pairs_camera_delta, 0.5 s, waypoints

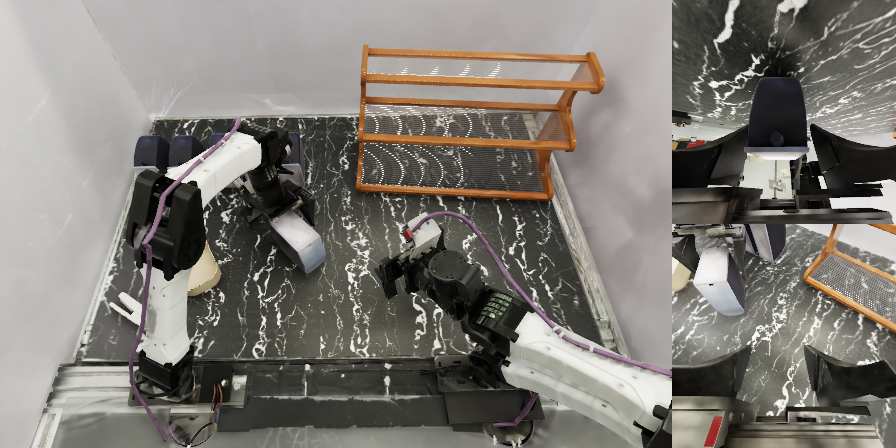R 125 70 806, -49 -48 73, 85 -46 26, 86. L -98 20 892, 18 67 72, 72 -59 36, 90. Camera 849, -2 -51 -86

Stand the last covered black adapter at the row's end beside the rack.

R: position x=+119 y=-77 z=-59 rotation rx=+1.7 ry=+6.2 rz=+11.1 grip=+6 | L: position x=+0 y=+1 z=-2 rotation rx=-0.6 ry=+1.8 rz=+0.1 grip=-1
